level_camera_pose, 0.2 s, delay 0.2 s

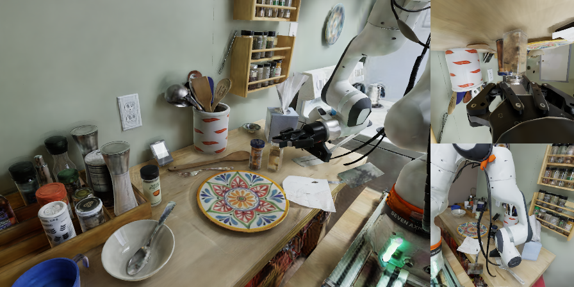R 233 361 727, -95 15 -28, 27 -9 -96, 43. Camera 467, 2 46 89, 100 -3 0
R558590432405515472527491404043

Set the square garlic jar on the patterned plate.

R559591431406515471528491405004
